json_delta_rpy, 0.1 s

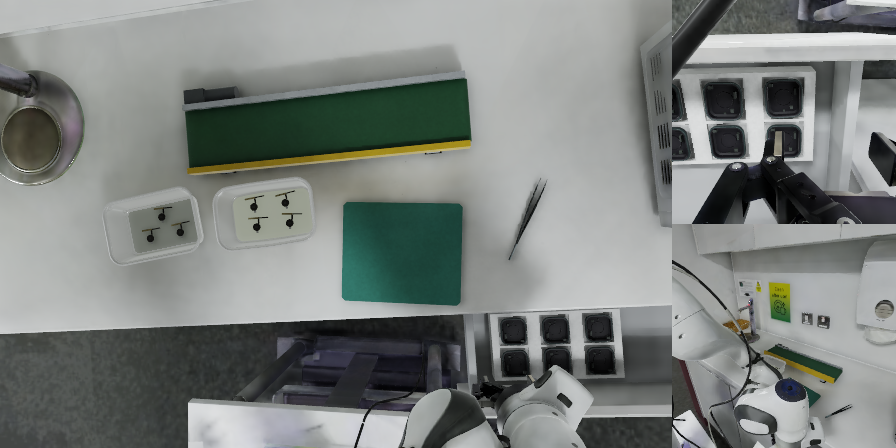R 270 -343 -29, 3 3 -100, -6 100 3, 68. Camera 549 -210 917, -1 17 -99, 0 -99 -17

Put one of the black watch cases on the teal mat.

{"arm": {"position": {"x": 0.1, "y": 0.2, "z": -7.7}}}
